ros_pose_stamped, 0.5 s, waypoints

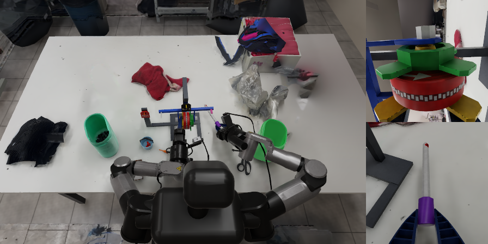R 486 -155 70, 72 34 -60, 43 -90 0, 22. L 476 60 152, 100 -5 1, 1 -1 -100, 44. Camera -125 43 1157, 51 0 -86, -1 -100 -1
right_pose: {position: {x: 0.4856, y: -0.1550, z: 0.0702}, orientation: {x: -0.874, y: -0.196, z: -0.435, w: 0.096}}
right_gripper: {position: 0.0216}
left_pose: {position: {x: 0.4760, y: 0.0597, z: 0.1519}, orientation: {x: -0.487, y: 0.506, z: -0.519, w: 0.487}}
left_gripper: {position: 0.0437}

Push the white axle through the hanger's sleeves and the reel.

right_gripper: {position: 0.0000}
left_pose: {position: {x: 0.4842, y: 0.0609, z: 0.1507}, orientation: {x: -0.491, y: 0.505, z: -0.513, w: 0.491}}
left_gripper: {position: 0.0198}
